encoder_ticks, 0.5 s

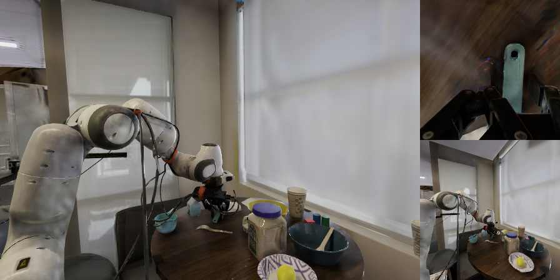R joints 8 13 14 -116 0 140 -18, 589 255 16, 16 15 -98, -66 75 1, 41. Camera 165 -555 427, 44 90 -7, 90 -44 -2
2144,2199,2213,730,2048,3642,1845,41

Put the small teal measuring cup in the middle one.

2143,2199,2213,735,2049,3638,1843,42
